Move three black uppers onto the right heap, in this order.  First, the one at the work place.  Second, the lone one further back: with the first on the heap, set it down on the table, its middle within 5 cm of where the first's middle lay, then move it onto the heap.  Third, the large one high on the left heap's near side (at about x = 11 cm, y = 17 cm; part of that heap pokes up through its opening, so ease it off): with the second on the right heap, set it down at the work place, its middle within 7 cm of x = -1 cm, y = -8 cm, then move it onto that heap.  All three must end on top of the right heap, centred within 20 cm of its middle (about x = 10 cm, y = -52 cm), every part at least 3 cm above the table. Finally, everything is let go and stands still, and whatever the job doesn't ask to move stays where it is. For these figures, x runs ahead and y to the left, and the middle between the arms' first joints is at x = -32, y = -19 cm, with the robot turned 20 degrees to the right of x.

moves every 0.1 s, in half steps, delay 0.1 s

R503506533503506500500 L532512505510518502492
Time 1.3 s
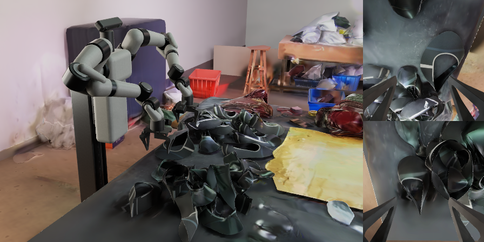C520 R477677633498600501594502466089e412590598 L508678716498600499406499535089e480590786

R507514565507510502500 L566526512523534503492
R514522614514512500491 L608538518534554504480
R516528636517516503491 L623544513539568507485
R515530652520518503489e597632535 L634550516542572507478
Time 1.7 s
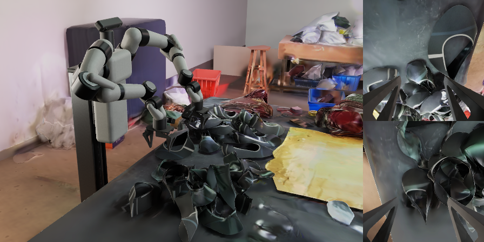C520 R480680649497600507590505456080e423603601 L526686720498598522425484564065e487593777

R516530656518518502494e596630555 L633550512542572507486
R518530649517520503490 L636548509542572507478
R519528650517520503494 L630552509542572510486e547550378
R520528655517522503490e624418575 L602548505537560509484e535542383
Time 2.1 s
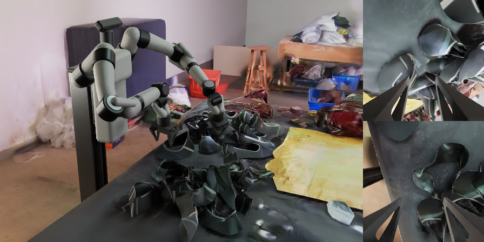C520 R483685676498598518583512446067e442617611 L554695726511587549466457584036e496601760

R521532670518526505494e654312607 L585534494527548505492
R541522659511532497490e655294642 L544518483511528503500
R566522639503536492494e626346664 L510510488503508503500
R556526634503526492490e587422661 L494506497
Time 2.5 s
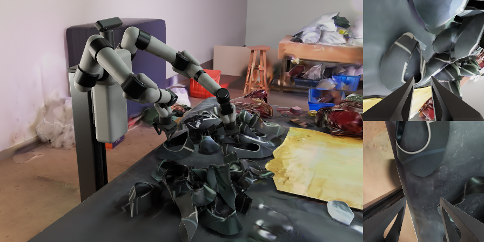C520 R483691705495594532573526437056e459604626 L566699725521581555484447583028e500607746

R533520648511518495494 L497504503
R513524642514516500490 L499504501
R511528639513518502494 L499504501
R508524616511516503493e515526597
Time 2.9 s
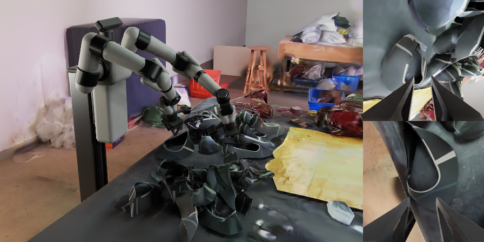C520 R491696732502592539562530427043e471597653 L565699725521581555485447583028e500607745

R503518599510510502500
R499510554506506500500
R495508515
R499506493
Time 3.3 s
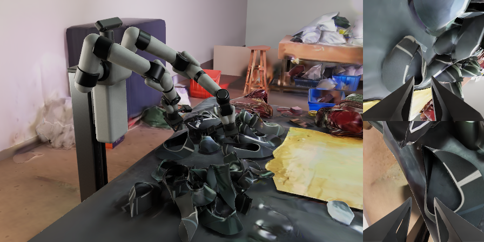C520 R492698749504589545557535425038e472602666 L565700725520581555485447583028e500607745

R502506493
R502506493
R499506493
R499504496
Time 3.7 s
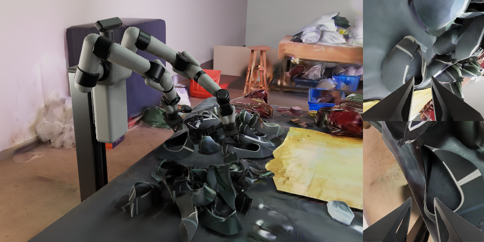C520 R492698748505589544557534425038e472602666 L565700725520581555485447583028e500607745

hold
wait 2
R503528509499500501500
R504556518497500503500
R501570533
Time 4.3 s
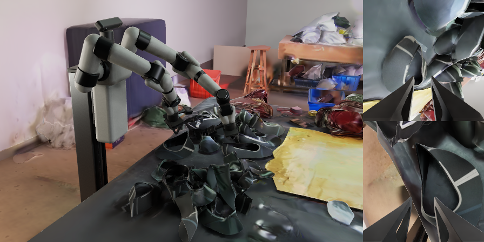C520 R495705747506591541555531423038e472606669 L565700725520581555485447583028e500607745

R492566549503498506500
R488552548504498504487e481578529
R488540542504498504487e481570518
R488522525504500504469
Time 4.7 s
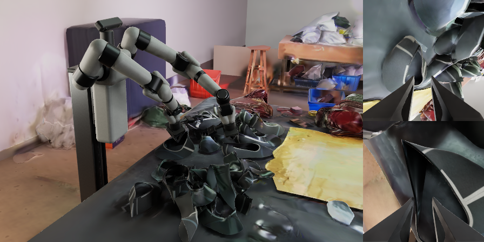C520 R494715753505591542556532423028e470616675 L565700725520581555485447583028e500607745

R496510507501500501476
R499500501500498500490
hold
hold
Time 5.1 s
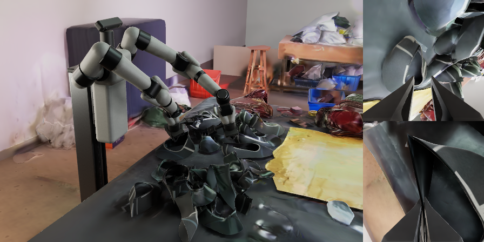C520 R494717755504591542555533423003e469620675 L565700725520581555485447583028e500607745

R497498503
R490476487
R485454470
R486426439
R494414409
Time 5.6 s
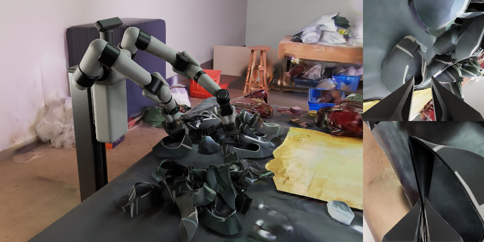C520 R489711753502590544557535426003e470614671 L565700725520581555485447583028e500607745

R502412415497504497498
R511414437497504497498
R512448469
R510482485
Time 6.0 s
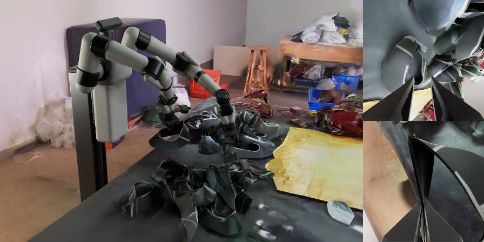C520 R487695740502590543557534425003e472596660 L565700725520581555485447583028e500607745

R506498497
R506498500
R506498500
R504498499
R504498499
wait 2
R502484468501494499498 L505520511
R502472435501488499498 L511538523
R504462397503480500498 L509554533
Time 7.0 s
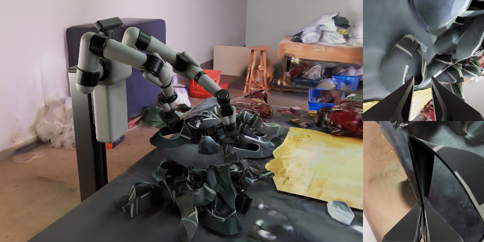C520 R488692736502590543558533426003e471591656 L566701726521581555485447583028e500608744

R506456381503476500498e461414433 L506558530500498500500
R509456370503476500498e451416431 L507548521500500500495
R508462366501476499498 L505540517499500501495
R502474360501478501498 L504532513499502501489
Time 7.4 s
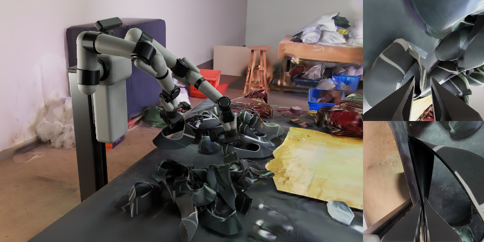C520 R490684714496589545570535438003e464577644 L568711733520580556483446583025e500614741

R499480360501478501498 L504526513500502500492
R503484361503480500498 L501516504
R503490364503480500498e445482442 L500506497
R506492367503480500498e449494444 L500502494497500500484
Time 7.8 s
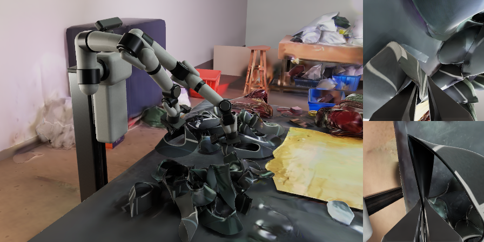C520 R490680684488588545581535453003e452568631 L569715736520580556484446583015e500617738

R509494364503482500498 L500502497497500500484
R503496367504480502498
R499500366503480503498
R502498366503480503498e466520455
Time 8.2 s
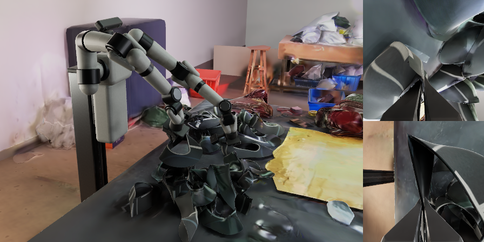C520 R493679657483588545587535465003e444569623 L569715735520581556484447583003e500617738

R500498367503480503498e469528455
R502516380506484503498
R507534391503484503498
R511554439503490503498
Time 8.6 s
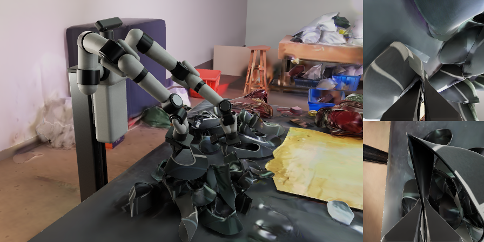C520 R495680634478587544590535475003e441573617 L569715735520581556484447583003e500617738

R512566480501496504498
R504560510503496503498
R498550513503494503498
R498528504501498501523
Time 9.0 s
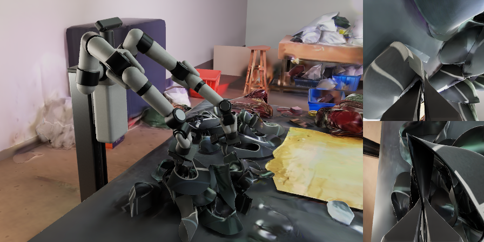C520 R497691629475586544590537478003e445583616 L569715735520581555484447583003e500617738

R501510501500500500523
R501500504500498500518
R501500501
hold
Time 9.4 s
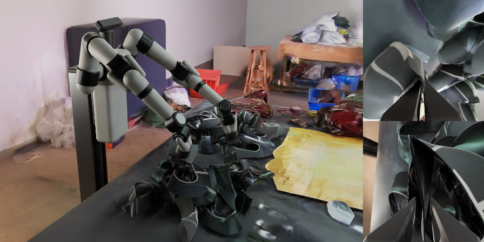C520 R497693628475586544590537478024e446585616 L569715735520581555484447583003e500617738

hold
hold
R507472487 L499476499
R516446474 L497452497
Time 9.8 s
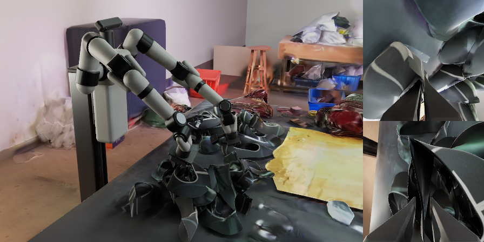C520 R497692629475586544590537479024e446583616 L568715734519582554485448584002e500615740

R527412485 L486416497
R530396499e476446501 L480390502506496494498
R520422561e481452507 L473396504507498496498
R504458609 L476414504504496496498
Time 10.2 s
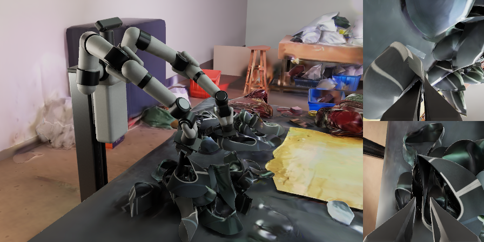C520 R503677629476587544591536479024e444577617 L562702730519582553487449585002e499607749

R496484612500500503505 L487452510506496497498
R498488590499500501505 L501480516506498497498
R500494541 L505494517
R498498507 L504496516
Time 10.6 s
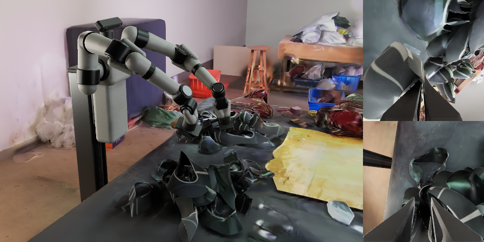C520 R503672649475586544591537480028e445572620 L559694728520582553486448585002e499600754

R496502496 L504496513
R496504496 L504496513
R496504496 L504496513
R497504494 L504496507
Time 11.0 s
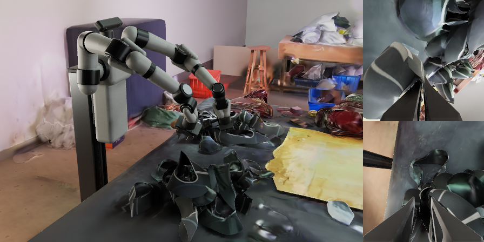C520 R503672650475586544591536480028e445571621 L559694729520582554486448584002e498600754

R496504496 L503498503
R497502497
hold
hold
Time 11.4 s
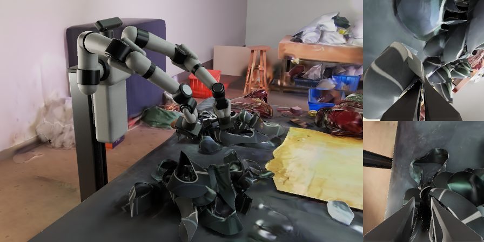C520 R503672649475586544591537480028e445571621 L560694730520581555485447583002e498599755

hold
L462494503500514500498
L422490508501528501498
L384488517501542504498
L376482524501546501498
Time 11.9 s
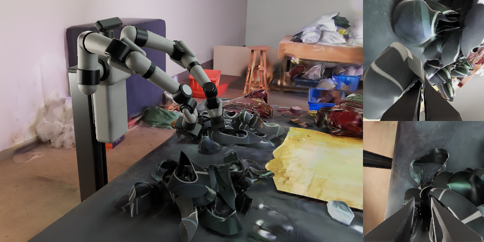C520 R503672649475586544591537479028e445571621 L545693731529580552501445584002e494593763

L369482531500548503498
L370486532499548501498
L374496545500548500498
L374506551500550503498
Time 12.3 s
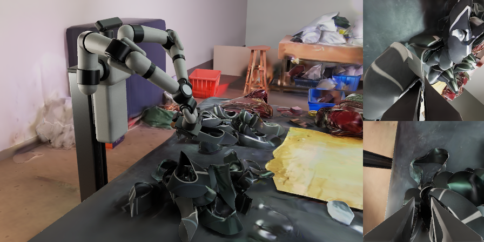C520 R503672649475586544591537479028e445571621 L518691738545580540531444576002e483583776

L378514561500550503498
L382518565500550503498
L402542560501540504498
L422560546500534503498e480530528
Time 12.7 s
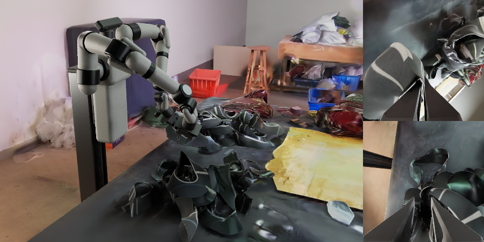C520 R503672649475586544591537479028e445571621 L497695751554580526555443562002e473579785

L466576522499520501498e515562513
L474594519500502506498
L493578501
L489558488
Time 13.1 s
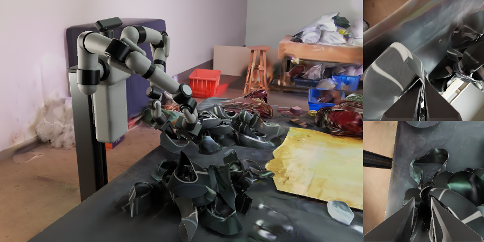C520 R503672649475586544591537479028e445571621 L492711757557579520560443555002e474589786

L488532490498502504514e504534504
L497512494499500501514e496516510
L493502501500500503512
L486504505
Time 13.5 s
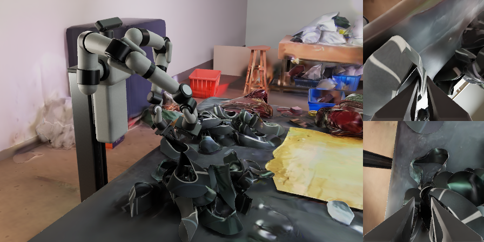C520 R503672649475586544591537479028e445571621 L493714754558579518560443556014e476594786

L487504501
L490504501
L492504500
L479478495
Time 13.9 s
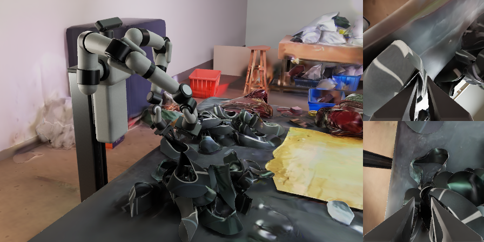C520 R503672649475586544591537479028e445571621 L491715755557580518561444556015e475593787

L465456489
R495510532500492489500 L458420488499490501500
R489520563499484479500 L466396491496480498500
R479530606499472470500 L507408507487454501500e408428540
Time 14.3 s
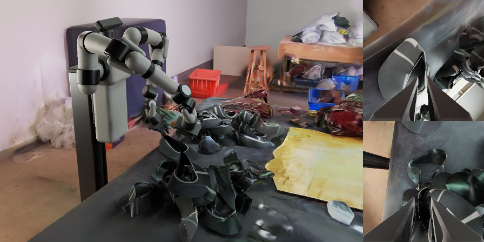C520 R502674653480588543593530481028e445571621 L481701751553583519560448560015e468585790

R480534627500466462500 L547432529483432505500e416444533
R477536644500462459500 L571446540481424507500
R474538644500462459500 L549454537478426512500
R475538642500462459500e546538522 L552458534477428511500
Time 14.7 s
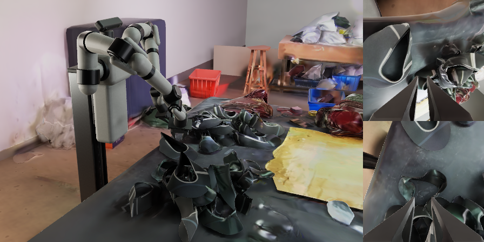C520 R499681675495592539600505500028e448572624 L489691756537588529531459586015e456576795

R471542644500464459500e554554528 L566454534479428507500
R469542648501464460500 L557464545480426508500
R469538651500462459500 L554470548479426509500
R465540649500462459500 L551482559477424508507
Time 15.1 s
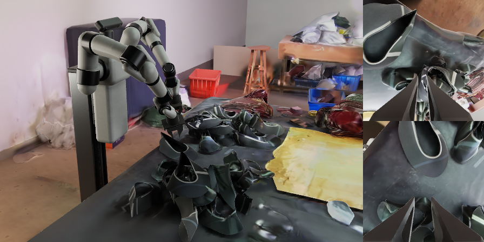C520 R495690704517591537592472526028e460583634 L500683764510596527480476595015e452571795

R464540653501462460500 L551488565479426507507
R464538653502462462500e547600587 L542496570480426508508
R469536651501464460500e533606590 L538500569479426509505
R467532628502470468500 L531500559483440508506
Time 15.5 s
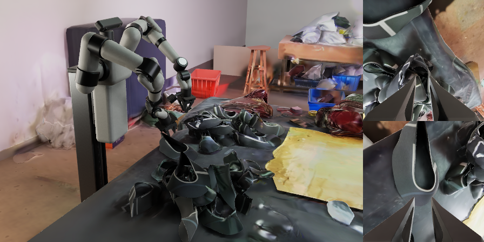C520 R489698731533585542572449547028e469597650 L509682776493599512435487575024e452570795

R470522611503474475500 L526500547487454507500
R487506565503486486500 L514502517493478504500
R496498528503496494500e498522507 L507502504499494501500
R501496507e499512493 L503502492
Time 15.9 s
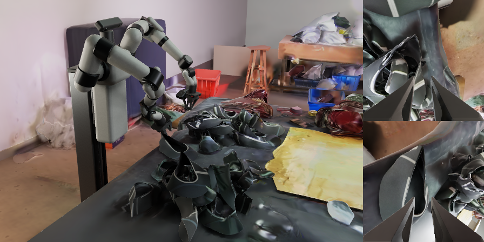C520 R486701745539579547559440554028e471607660 L512681783489599505421488560027e454570795

L504500493
R496498504 L503500494
R496498507 L503500494
R497498506 L503500494
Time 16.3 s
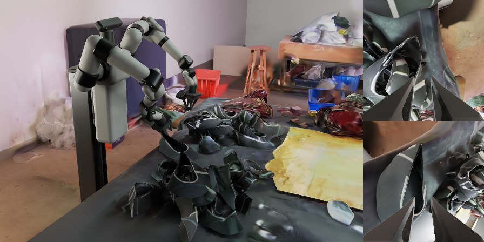C520 R486701745539579547559440553028e471608659 L512682783489599505421488561027e454571795

R498500504 L503500497
hold
hold
hold
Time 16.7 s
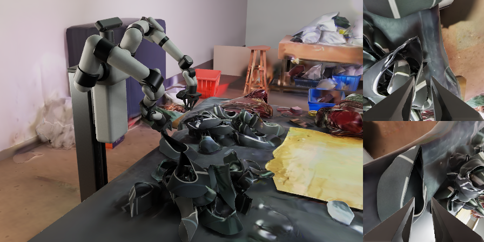C520 R486701745539580547560440553028e471610660 L512682782489599505422488561027e454571795

hold
R511524514499498501500
R521546527
R527560537
R519564543e482574522
R516550540500496500493e480570514
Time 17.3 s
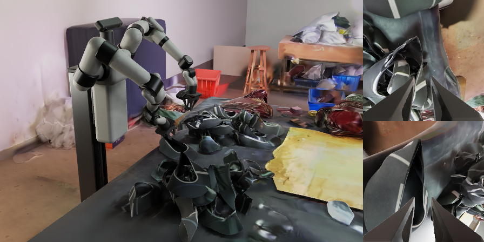C520 R492712751539580546559440554028e470617664 L512682782489599505422488561027e454571795

R508544531501498501493
R507520519503500500474
R501504510501498499479
R494500503500498500492
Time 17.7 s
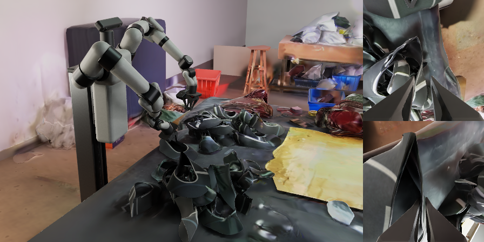C520 R495717754538580546560441554002e467625666 L512682782489599505422488561027e454571795

R494500503
R494500503
R496500504
R497474503
R500450500
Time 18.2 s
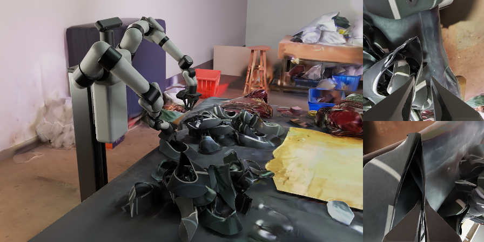C520 R493717754538580546559441554002e468624665 L512682782489599505422488561027e454571795

R513414488e516450462
R525398471e517434448
R528412457
R529428455
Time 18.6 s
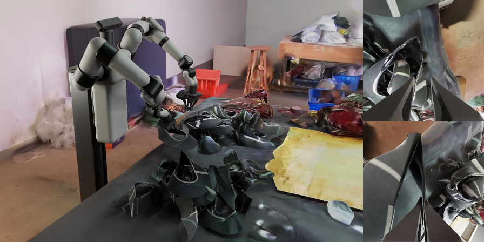C520 R494697754537579549559440554002e470614660 L512682782489599505422488561027e454571795

R521462469
R515486483
R507502490
R507502490
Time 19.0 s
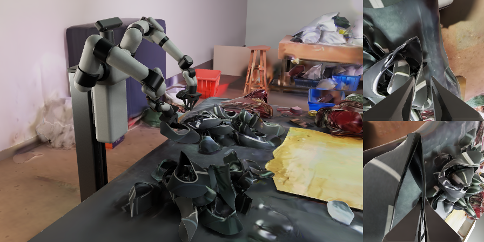C520 R496692751537580548558440555002e471607656 L512682782489599505422488561028e454571795

R506502492
R506502492
R504502496
R503500497
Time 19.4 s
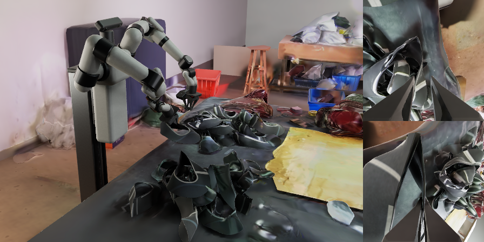C520 R496692750537580547559440555002e471607655 L512682782489599505422488561028e455571795

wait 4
R521484469499506501499 L496524498499502496500
R540468440496512504499 L494548497497502491500
R562452408494520506499 L489566497497502491500
R566446393496522507499 L484572501
